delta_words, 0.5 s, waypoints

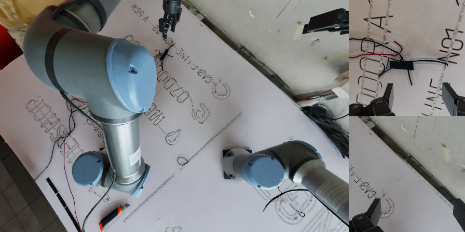R 370 325 288, 2 86 51, 100 0 -3, 88. L -33 625 541, -15 97 -20, 57 25 79, 61. Camera 757, -1 98 20, 100 1 0

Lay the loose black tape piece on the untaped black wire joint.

done
